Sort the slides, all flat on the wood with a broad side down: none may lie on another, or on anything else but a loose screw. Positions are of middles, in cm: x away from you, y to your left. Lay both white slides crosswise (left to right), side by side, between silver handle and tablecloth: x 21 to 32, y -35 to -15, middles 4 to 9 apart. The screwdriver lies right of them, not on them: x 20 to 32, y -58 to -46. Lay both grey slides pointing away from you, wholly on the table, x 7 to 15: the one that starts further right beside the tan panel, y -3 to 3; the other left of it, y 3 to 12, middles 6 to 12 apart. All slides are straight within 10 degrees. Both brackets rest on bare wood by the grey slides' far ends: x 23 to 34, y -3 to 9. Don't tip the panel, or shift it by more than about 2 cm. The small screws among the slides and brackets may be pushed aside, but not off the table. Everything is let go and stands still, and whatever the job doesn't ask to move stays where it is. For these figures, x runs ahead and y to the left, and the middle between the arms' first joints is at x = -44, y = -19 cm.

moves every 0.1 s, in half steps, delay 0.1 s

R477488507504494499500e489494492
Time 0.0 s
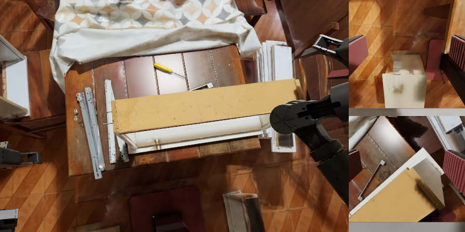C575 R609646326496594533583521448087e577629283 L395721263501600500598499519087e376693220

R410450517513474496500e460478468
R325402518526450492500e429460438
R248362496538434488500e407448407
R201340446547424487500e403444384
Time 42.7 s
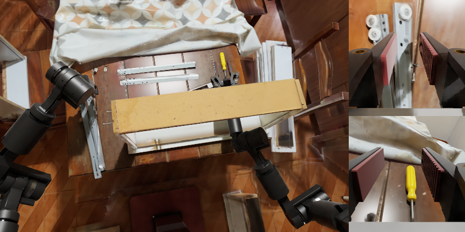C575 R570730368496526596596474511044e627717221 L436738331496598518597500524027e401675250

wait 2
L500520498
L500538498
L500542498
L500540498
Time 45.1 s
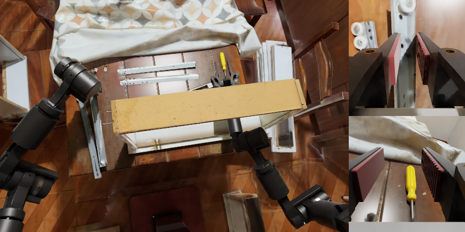C575 R570730368496526596596474511044e627717221 L444741338496599517598500519017e410672254

L567518553500508500490
L540528528
L517532509
L502524500
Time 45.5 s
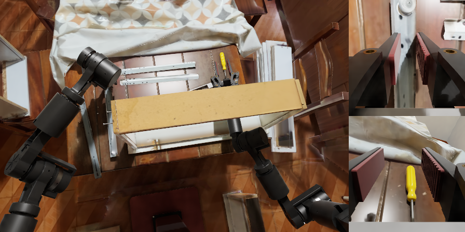C575 R570730368496526596596474511044e627717221 L453745345498598517599500516017e421667258

L498514500
L500504500500500500514
L502500498500502500511
L500498500500502500510
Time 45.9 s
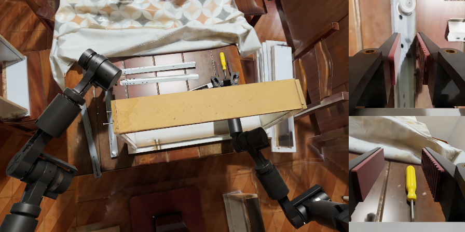C575 R570730368496526596596474511044e627717221 L453747345497598517599500515024e421667257

hold
hold
hold
L500480498502500490500
L502460498503500480500
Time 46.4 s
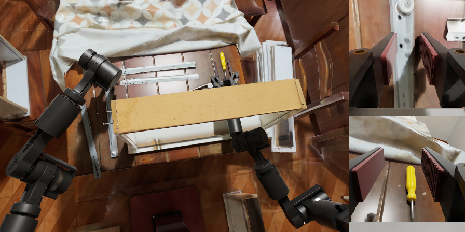C575 R570730368496526596596474511044e627717221 L454745345500598518599498514026e417670256

L484458459509494481506
L470462418514492486506
L457480384515492494507
L453488373516490498505
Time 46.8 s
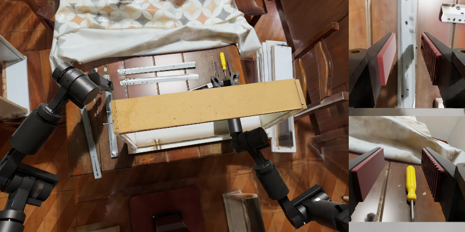C575 R570730368496526596596474511044e627717221 L449737331509596527597485520031e401680246

L455496370516492504506
L457500372513490506500
L462500381512492512505
L464502389510494516500
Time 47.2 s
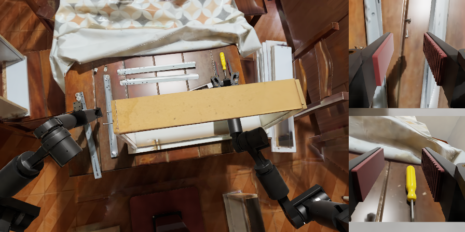C575 R570730368496526596596474511044e627717221 L440735306502593537596487526036e388693230

L476510421505496521500
L483520451502498525500
L495514479502500514500
L501504494
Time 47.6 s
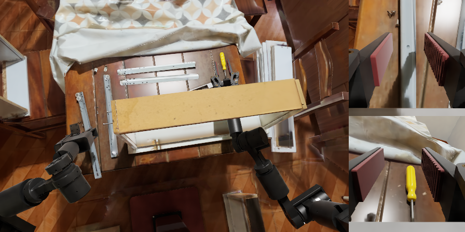C575 R570730368496526596596474511044e627717221 L437738294489591540596500528038e387696224

hold
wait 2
L500518498
L501536496
L499542496498498500500
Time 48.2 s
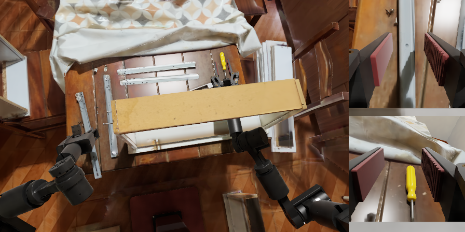C575 R570730368496526596596474511044e627717221 L437741294489591540596499528038e387697222

L498540498
L498526498
L498514498
L500504500500500500463e507508493
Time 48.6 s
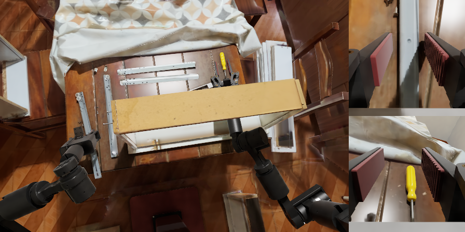C575 R570730368496526596596474511044e627717221 L436746294489591539596499529038e386698219

L500502500500500500463e509508493
L502502498500500500474
L500502498500500500480
L500500500500500500480
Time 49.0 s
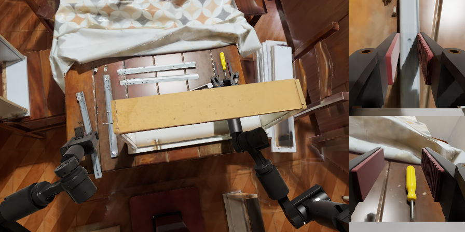C575 R570730368496526596596474511044e627717221 L437746294489591540596499529021e387699219

L500500500500500500480
L500484500
L500468500
L500464498
L502458502
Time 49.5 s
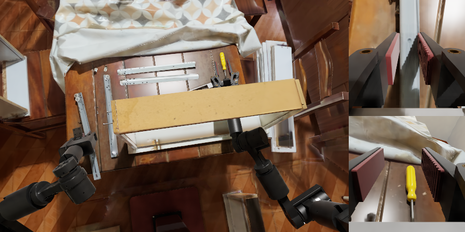C575 R570730368496526596596474511044e627717221 L436743293488592539596500529021e388699220

L502474502
L502490502
hold
hold
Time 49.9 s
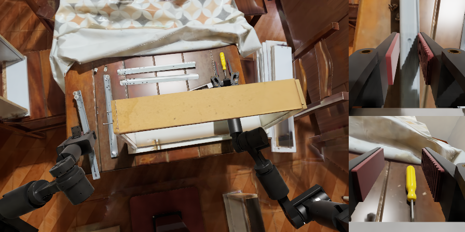C575 R570730368496526596596474511044e627717221 L436740293488591539596500529021e388697223

hold
L500500524500506500490
L501502547500510500490
L501508575500514500490
L502514593500520500490
L498528562502512500490
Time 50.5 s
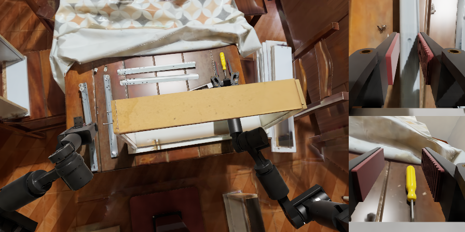C575 R570730368496526596596474511044e627717221 L437742307493592539599500517021e387695225

L496540524
L499528506
L500516500
L500504500500500500514
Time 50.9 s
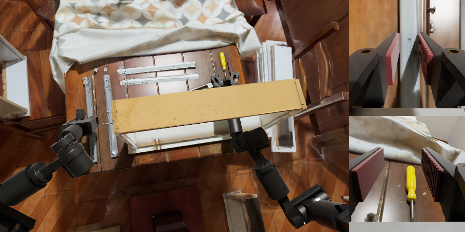C575 R570730368496526596596474511044e627717221 L437746310493591541599500516021e387694226

L500500500500500500511
L500498500500500500510
hold
hold
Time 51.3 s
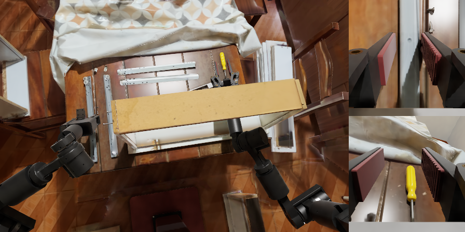C575 R570730368496526596596474511044e627717221 L437746311493591541599500516030e387694226

hold
L500482500
L500462500
L479438489498500500508
L457424475498500498508
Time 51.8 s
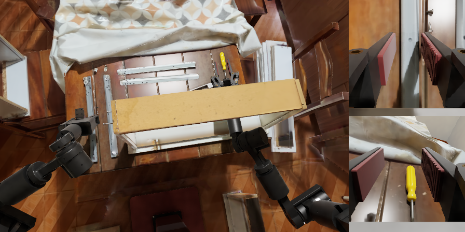C575 R570730368496526596596474511044e627717221 L435740309493592540599500516032e385693227

L434430466498500498512
L424442458496500499508
L437460464496500499507
L455472475
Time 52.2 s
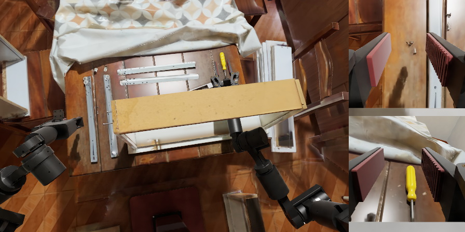C575 R570730368496526596596474511044e627717221 L422727302494592538599499516043e378690226

L476488486
L490498496e505506497
L498500500e510506502
hold
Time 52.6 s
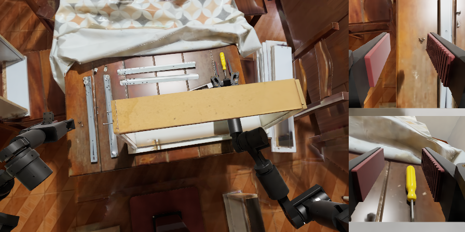C575 R570730368496526596596474511044e627717221 L420726300495592538599499515044e376689224

hold
hold
hold
hold
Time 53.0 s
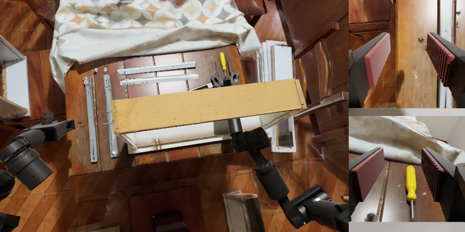C575 R570730368496526596596474511044e627717221 L420726300495592538599499515044e376689224

hold
hold
hold
hold
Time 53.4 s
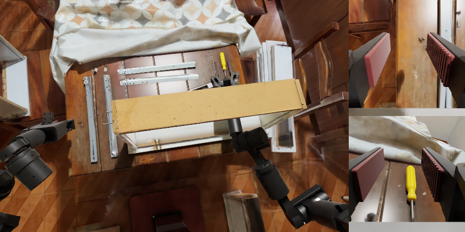C575 R570730368496526596596474511044e627717221 L420726300495592538599499515044e376689224

hold
hold
hold
hold
